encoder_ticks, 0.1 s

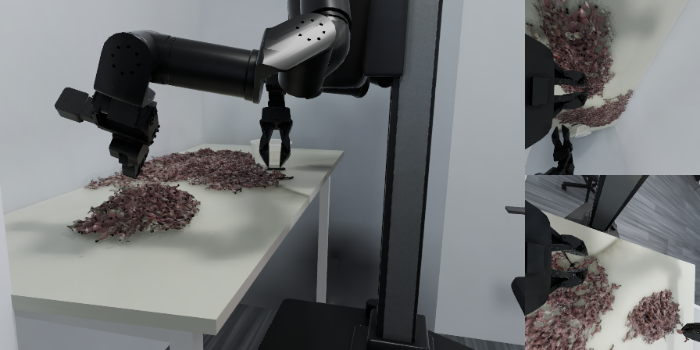R joints 24 -33 26 -138 45 29 80, 160 -70 58, -9 49 -86, 99 17 -1, 28. L joints 9 39 25 -99 48 80 -47, 358 321 106, 39 -73 -56, -14 -64 75, 10. Camera -164 1203 304, 26 -94 -21, -96 -27 1
2326,1673,2341,478,2562,2383,2953,28,2148,2490,2331,918,2590,2957,1517,10

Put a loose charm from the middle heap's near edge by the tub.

2329,1677,2346,491,2562,2383,2933,29,2149,2490,2329,921,2589,2952,1517,0
